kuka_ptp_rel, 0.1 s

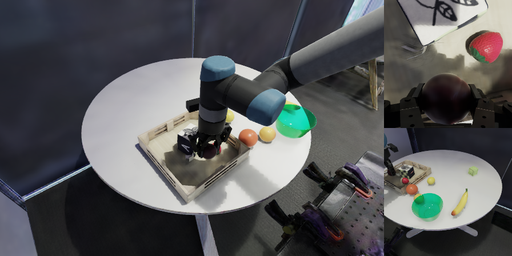R joints -171 -62 109 -137 -90 24, 538 222 93, 0 1 -100, -25 -97 -1, 45. Camera 247 531 606, 55 -45 -70, -63 -78 1

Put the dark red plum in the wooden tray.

PTP_REL {A1 0.00, A2 0.05, A3 0.00, A4 -0.04, A5 0.00, A6 -0.01}
GRIP(5.3)
